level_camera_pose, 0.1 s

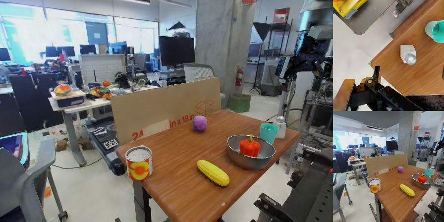R 411 122 496, 0 100 0, -100 0 9, 87. Camera 293, 0 34 94, 100 1 0
R603530374500600500400500509087

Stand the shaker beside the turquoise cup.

done
